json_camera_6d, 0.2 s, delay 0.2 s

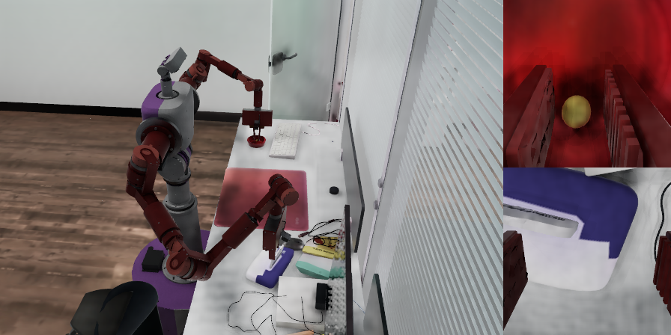R 78 289 1540, 0 82 57, -27 54 -79, 50. L 28 -160 2426, -3 94 35, -99 -6 9, 18. Camera 1264, 0 -83 -56
{"right": {"position": [0.078, 0.289, 1.540], "rotation": [0.962, 0.154, -0.224, -0.272, 0.545, -0.793], "gripper": 0.050}, "left": {"position": [0.028, -0.160, 2.426], "rotation": [-0.103, 0.341, -0.934, -0.994, -0.063, 0.087], "gripper": 0.018}}

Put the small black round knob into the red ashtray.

{"right": {"position": [0.078, 0.289, 1.540], "rotation": [0.962, 0.154, -0.224, -0.272, 0.545, -0.793], "gripper": 0.048}, "left": {"position": [0.055, -0.174, 2.373], "rotation": [0.017, 0.337, -0.941, -1.000, 0.013, -0.014], "gripper": 0.018}}
